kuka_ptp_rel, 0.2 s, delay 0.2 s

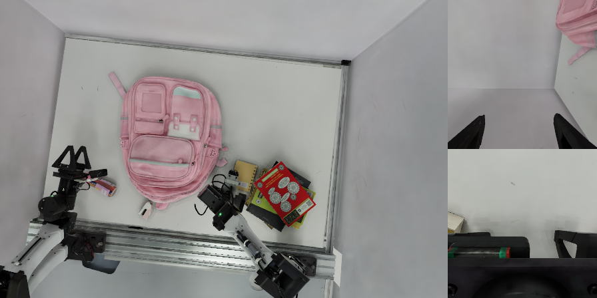R joints 53 108 64 -39 11 62, 236 -141 19, 22 -3 -97, 17 99 1, 88. L joints -7 69 10 62 -2 90, 344 361 207, 99 -10 3, 3 1 -100, 78. Camera 357 -126 1174, 4 1 -100, 10 -99 -1

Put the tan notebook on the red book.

R: PTP_REL {A1 0.10, A2 0.11, A3 0.33, A4 -0.37, A5 0.13, A6 0.01}
R: GRIP(88.0)
L: GRIP(79.6)
